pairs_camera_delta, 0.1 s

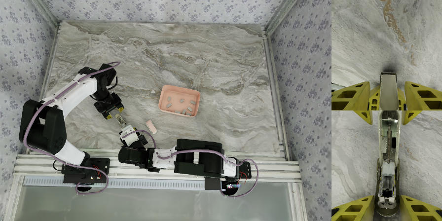R -170 101 906, -48 -52 70, 83 -53 17, 26. L -224 12 890, 17 54 83, 81 -56 20, 36. Camera 909, 0 -31 -95

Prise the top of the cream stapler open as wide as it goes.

R: position x=+0 y=+0 z=+0 grip=-26 | L: position x=+10 y=+9 z=-7 rotation rx=-1.2 ry=+2.3 rz=+2.4
